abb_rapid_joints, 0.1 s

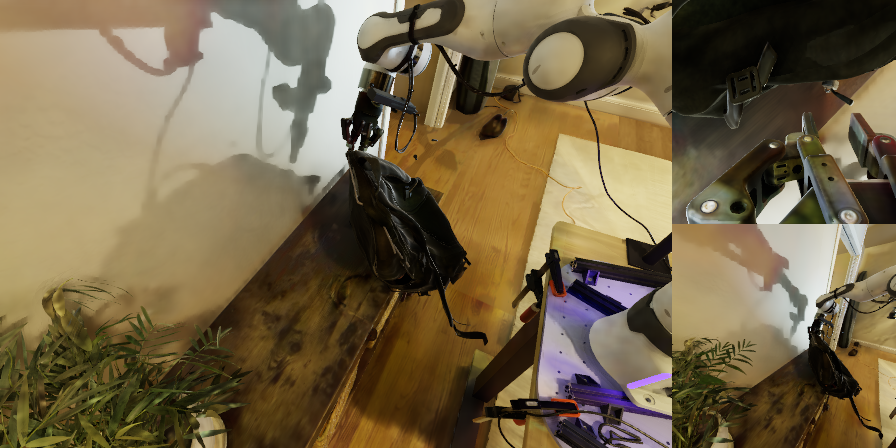R joints -37 64 13 -54 19 102 1, 674 -260 216, 3 54 -84, 60 66 45, 29. Camera 369 430 782, 31 -58 -76, -88 -47 0
MoveAbsJ [-37.4,64.2,12.9,-53.9,18.6,101.8,0.5], vmax, fine, tool0;
g_MoveTo 29.2;

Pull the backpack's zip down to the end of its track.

MoveAbsJ [-39.3,55.2,13.7,-63.8,18.2,104.6,-5.4], vmax, fine, tool0;
g_MoveTo 30.4;
